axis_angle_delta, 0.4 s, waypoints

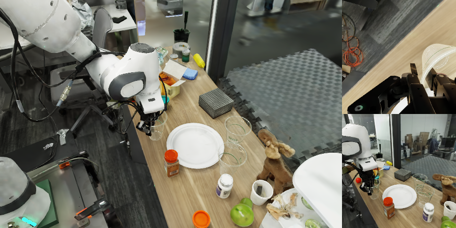R 461 47 71, -1 -1 -100, 80 60 -2, 13. Camera 251 -506 742, 34 62 -70, 88 -48 0

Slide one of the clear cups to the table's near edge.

position: -3.1 -1.8 0.8; rotation: 0.21 -0.25 -0.94 2.4; gripper: 1.4
